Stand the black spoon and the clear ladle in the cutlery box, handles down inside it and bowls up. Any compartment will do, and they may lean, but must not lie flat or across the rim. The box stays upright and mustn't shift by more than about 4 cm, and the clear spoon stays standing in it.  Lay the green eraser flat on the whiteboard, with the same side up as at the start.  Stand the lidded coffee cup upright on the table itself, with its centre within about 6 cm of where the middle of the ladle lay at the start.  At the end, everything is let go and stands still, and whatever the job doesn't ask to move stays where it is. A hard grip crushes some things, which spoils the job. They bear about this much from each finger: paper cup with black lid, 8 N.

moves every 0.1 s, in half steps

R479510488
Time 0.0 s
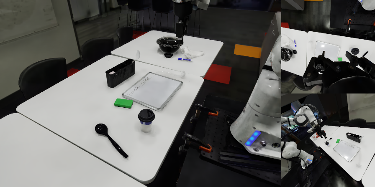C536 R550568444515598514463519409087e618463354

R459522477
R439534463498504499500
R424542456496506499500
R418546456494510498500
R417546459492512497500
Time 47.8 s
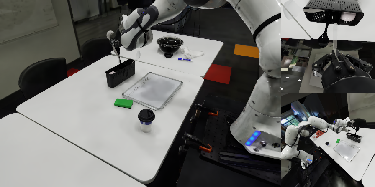C536 R455600523443563553439511421014e560516419

R503500497
R503498497
R503498497
R503496499
R503496499
R503494499
R503494499
R503518499
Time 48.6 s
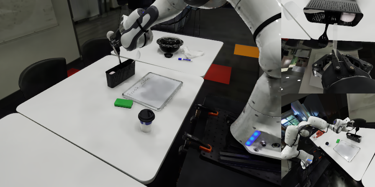C536 R455601523443564552439511421014e560516419

R502542501
R499568502
R494584506
R488592509
R484592514
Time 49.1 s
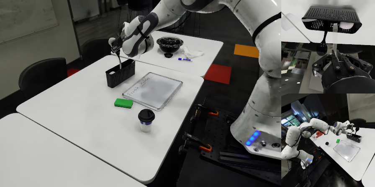C536 R457612521444565551439510421014e559520420

R483584517
R482572519506500502490
R482552519506500502490
R484542520508500503490
R485534518508500503490
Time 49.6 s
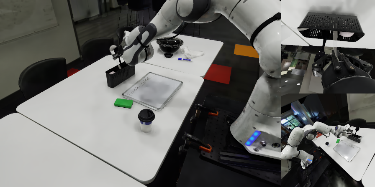C536 R458623520445566551439510421014e558528421

R488532517505500504490
R488532515
R489530513
R489528513
R489524513505500504490
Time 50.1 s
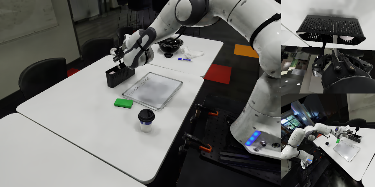C536 R458628520445566552439510422014e557532422

R491522514505498504490
R491524514
R491520514506498502522
R490516516506498502522
R490510516506498502522
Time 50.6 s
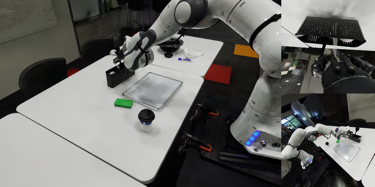C536 R459630520445565552439510422026e557534422

R490508516506498502514
R490508516506498502506
R491510514
R491508514
R490502511
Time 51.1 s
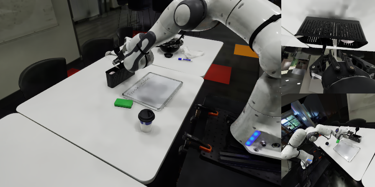C536 R458632521444565552439511422036e557536422

R490496509
R492492505
R493492502
R496494499
hold
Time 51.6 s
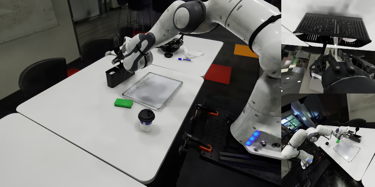C536 R457631523443563553439511422036e557538422

R503502497
R503502497
R503502497
R503502497
R503502497
R503502497
R503502497
R503502497
R503502497
R503502497
R503502497
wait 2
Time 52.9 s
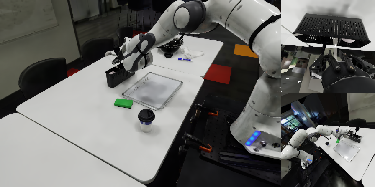C536 R457631522444563553439511421036e557538422

hold
hold
hold
hold
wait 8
R510488489
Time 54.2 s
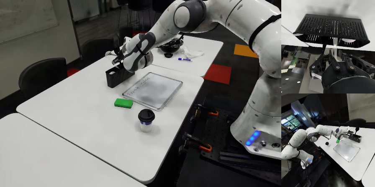C536 R457631522444564553439511421036e557537422

R521478478
R534466459
R543458445
R549466428496498494540
R551476416491498488540
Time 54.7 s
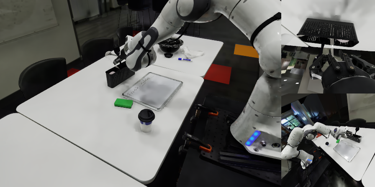C536 R461628514444566550441511420043e558526421

R547490411488494481540
R541502409484492473540
R532520410482490468532
R523528413481488465523
R515534418483486464515
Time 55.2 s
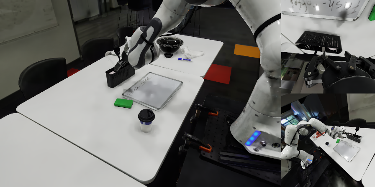C536 R467631497453580537448509415084e559513416

R510538425483486464506
R506540430483486464500
R504540431484484467500
R503538433484484467500
R502538435484484467500
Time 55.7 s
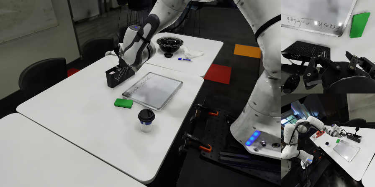C536 R469640480471593520458507409087e556509412

R500536436484484469500
R496532439486484469500
R492530440486484469500
R490530439485484471500
R483520464490488480500
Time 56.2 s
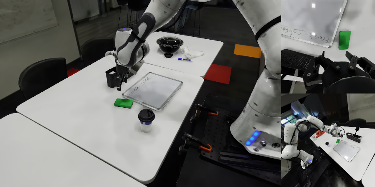C536 R473647464491599505467502406087e553508408

R481520470493488485500
R482522474496490488500
R482526474495492490500
R478524484498494493500
R475524487
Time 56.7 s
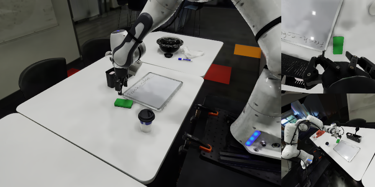C536 R475649456500600500472500404087e551509407

R476522491
R477522492502498501500
R479520493
R480518491
R480516491
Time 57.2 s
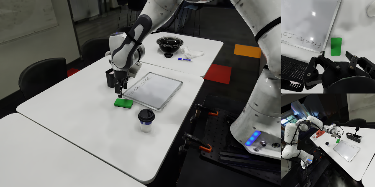C536 R475651453501600499473499404087e550509406

R481516489
R479514493
R477512498
R475508504505500504500
R476506508505502504500
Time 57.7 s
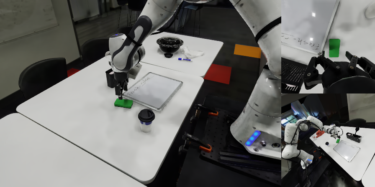C536 R476652451502600498474498403087e549509405

R475506510505502504500
R475506510504502506500
R475506510504502506500
R479506512505500504500
R486508510
R490508509
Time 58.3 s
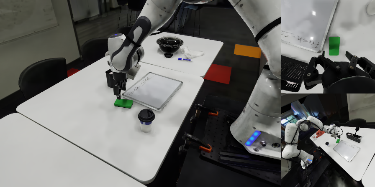C536 R473652451500600500474500404087e549510405

R495508507
R498504506
hold
hold
hold
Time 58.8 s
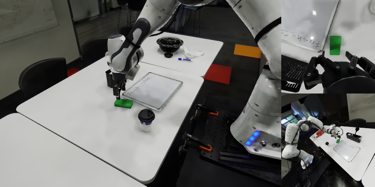C536 R473653452500600500474500404087e548511405

hold
R503498497
R503498497
R503498497
R503498497
R503498497
R503498497
R503498497
R503498497
R503498497
R503498497
R505516493498500499486
R507534488498500499486
R505546487500498500489
R502554490
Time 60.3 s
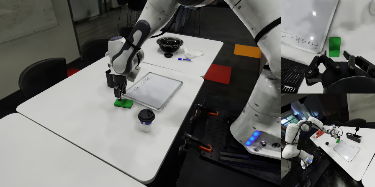C536 R474656450501600500474500403073e548512405

R498546495
R498540499
R494532504
R493528508
R490522509
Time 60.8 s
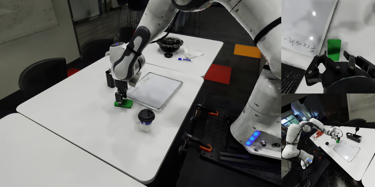C536 R475662448501600499475499403074e546515406

R490522511
R490524511
R487526512
R487526512
R487526512
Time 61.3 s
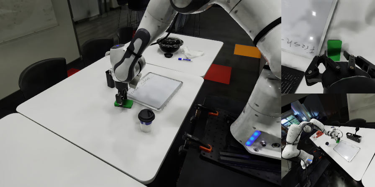C536 R475664448501600499475499403074e546517406

R487520512
R487516512
R487512512
R487512512
R487510512
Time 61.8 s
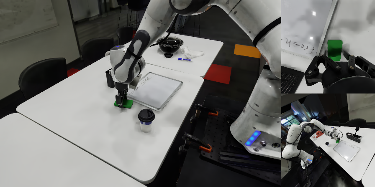C536 R475665449501600500475500403074e545518406

R488510510
R492508505
R497506503
hold
hold
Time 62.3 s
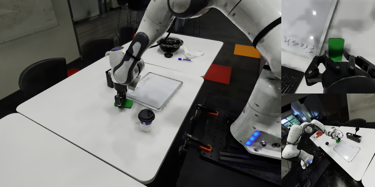C536 R474667450500600500474500403074e545520406

hold
hold
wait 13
R501498498498500499460
R501498498498500499460
R503498499498500499460
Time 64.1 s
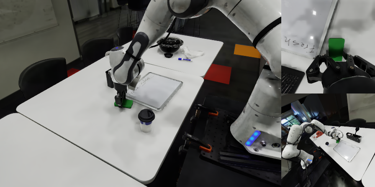C536 R474667450500600501474501403059e545520406

R503498499498500499460
R503500499498500499460
R503500497498500499460
R503500497498500499460
R503500497498500499460
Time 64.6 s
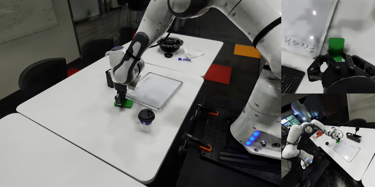C536 R474666450500600500474500403053e545520406

hold
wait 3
R503484499
R503470499
R511448506
R517430512
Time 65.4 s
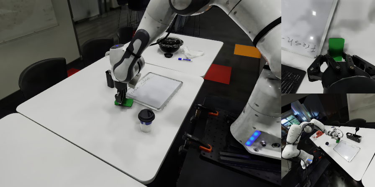C536 R474663450501600500474500403053e546517407

R532426522
R546428531
R560442539
R568456541
R570470542
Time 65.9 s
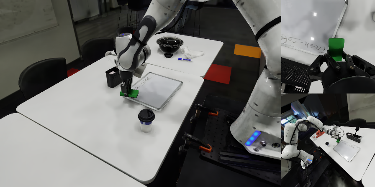C536 R484652458501600500473500404053e553508408

R570480542
R567488545
R562492546
R559498549
R558502551502498505490
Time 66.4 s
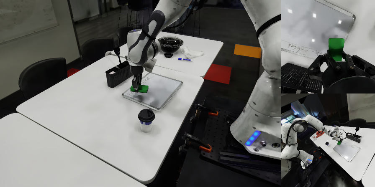C536 R499651466503600498473499404053e560504412

R552510551502498505490
R548516549504496506490
R539524546504496506490
R528530540506496506490
R514530533506498506490
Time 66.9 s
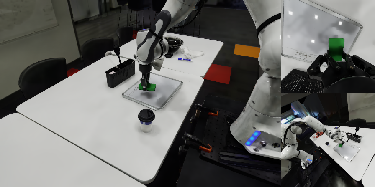C536 R510653473503600497473498404053e565504416

R502536529506498506490
R497538526506496506490
R494538528506496506490
R492532527507496505490
R490530528507498505490
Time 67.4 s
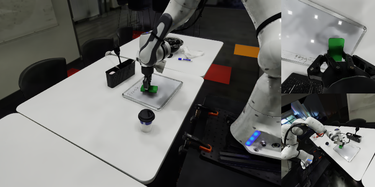C536 R513657473502600497473497404053e565507418

R487530529507498505490
R487530531507498505490
R484528533509498505490
R483530534509498505490
R484530533509496505490
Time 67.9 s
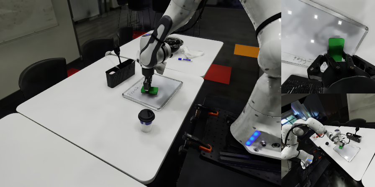C536 R513659473502600497473497404053e565508418

R484528533507496505534
R482524532507496505534
R482520532507498505534
R482516532507498505528
R483516530507498505519
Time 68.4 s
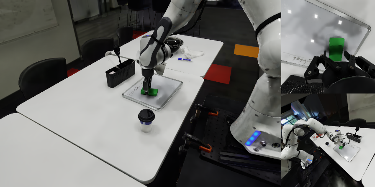C536 R513661474501600497474498404081e565510419

R486516527508498503511
R491514518
R495510509
R497502503
R496496499
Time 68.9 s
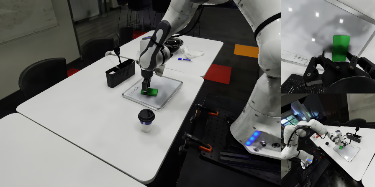C536 R511663477500600500474500403087e564513420

R499494497
R501494496
R503494497
R505494498
R505494498
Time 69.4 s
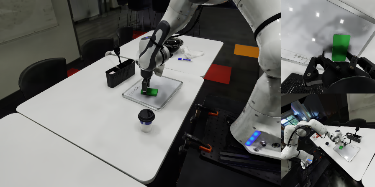C536 R511663478500600500475501403087e563513419

R503494497
R503494497
R501494496
R504496495
R504496495
R505498493
R505498493
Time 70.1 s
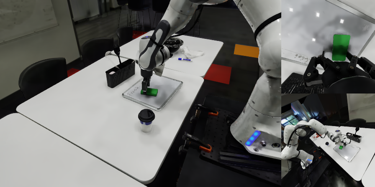C536 R511663478500600501474501403087e563512419

R504500495
hold
hold
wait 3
R498480499
R499462497
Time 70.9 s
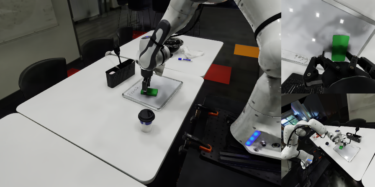C536 R511662477500600501474501403087e564511419

R500438489
R502420477496502499500
R502412460489510494500
R504410448483520489500
R502418441477530487500
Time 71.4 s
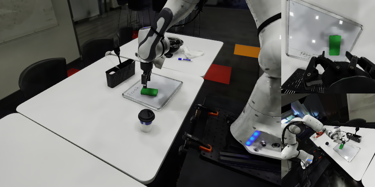C536 R511650475503600499471500404087e566503415

R498430440474536484500
R497440437470540483500
R491450437470542483500
R486454440470542483500
R480458442470542483500
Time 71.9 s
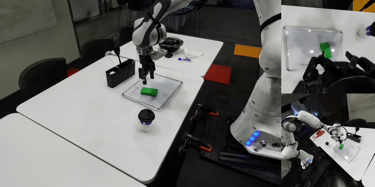C536 R514637463513597479445489417087e567496410

R479460441469542485500
R477462441469542485500
R476464438469542485500
R476464436469544485500
R473468433469544485500
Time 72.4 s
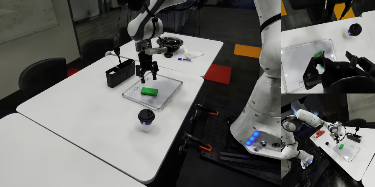C536 R514630451516590459423485438087e567495410

R473470433467542484500
R472476430467542484500
R472482430469542485500
R469492432469544485500
R472498430469544487500
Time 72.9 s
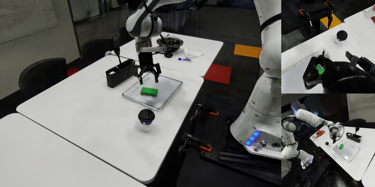C536 R513626438513579441408488463087e567495410

R474508429467544486500
R477514428467544486500
R478520431467546486500
R478524432467546486500
R479528435471540487500
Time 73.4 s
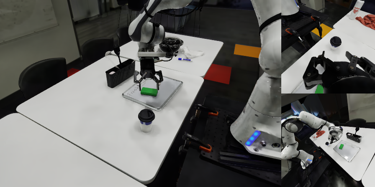C536 R512628426505568427401494488087e566498412

R479528441474534491500
R478524448477528494500
R475516463484522498500
R474516472489516500500
R473514480493512502500
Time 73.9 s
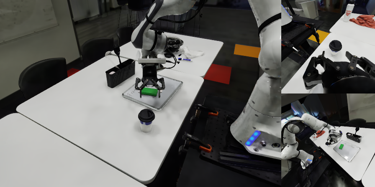C536 R513632416499559419400502503087e566500414

R473516482496510505500
R472518484496508505500
R473522486498508506500
R473522486498508506500
R473524486498508506500
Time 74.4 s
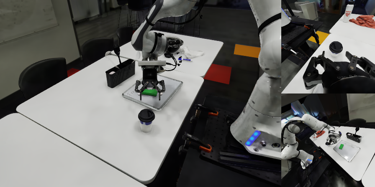C536 R513634412498558418400503504087e566501414

R472520490498508506500
R472518494500508506500
R471514498500508506500
R472512501500506506500
R471510502500506506500
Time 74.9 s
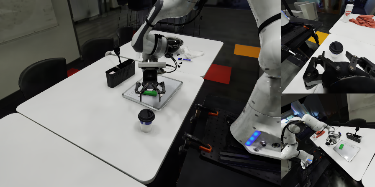C536 R512635411497558418400503505087e565501414

R471510502500506506500
R478510503500504506500
R484508503
R490506505
R494504506
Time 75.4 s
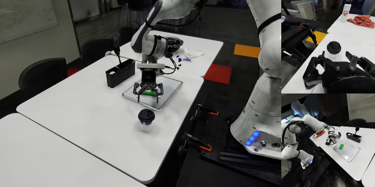C536 R510636411494558418400501508087e565502414

R496502505
R499500504
hold
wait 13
R501522498
R501544498
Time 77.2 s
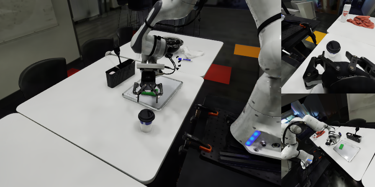C536 R509637411494557418400500507087e565503415

R498568493
R495586492
R490590486
R488586481
R484572475
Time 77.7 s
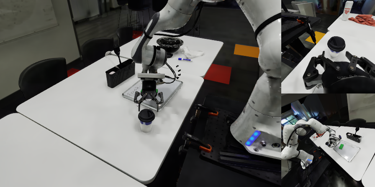C536 R510649407494555417400500507087e562511418

R484556473
R483540481506502500500
R485530482506500500500
R489522483507500498500
R491520484509500499500
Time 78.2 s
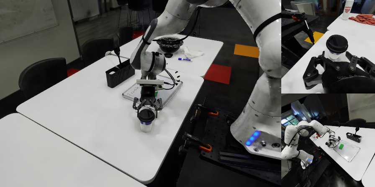C536 R509653402494554416400500507087e561514418

R493518489509500499500
R497518486509500499500
R500516483507502498500
R500516481507502498500
R500514483507500498500
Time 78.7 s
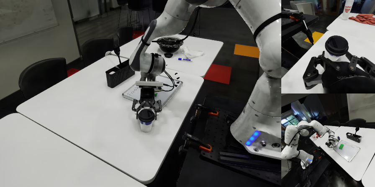C536 R508654400494554416400500508087e560514418

R500514483509500499500
R500512489509500499500
R501512492509500499500
R501510496509500499500
R503510499509500499500
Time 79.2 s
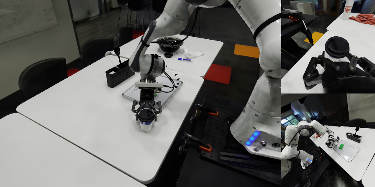C536 R507655398494554416400500507087e559514418

R503508499509500499500
R503508499509500499500
R503506497506500500500
hold
R504496501
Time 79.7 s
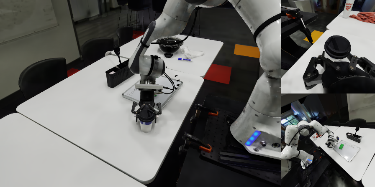C536 R507656397494557418400500508087e559514417

R505494504
R502494505
R501498503
hold
hold
